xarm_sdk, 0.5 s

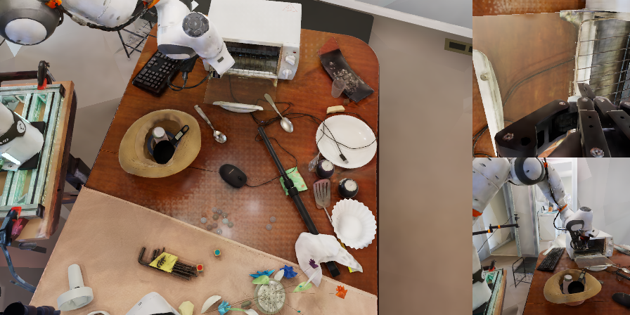R 683 262 139, 21 35 -91, 21 90 39, 0. Camera 660 -554 1078, 4 43 -90, 100 -8 0
arm.set_servo_cartesian([682.7, 261.6, 139.2, 156.6, 6.8, 164.2])
arm.set_gripper_position(0)

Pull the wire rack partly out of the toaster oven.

arm.set_servo_cartesian([715.6, 308.8, 94.5, 151.9, 3.3, 165.9])
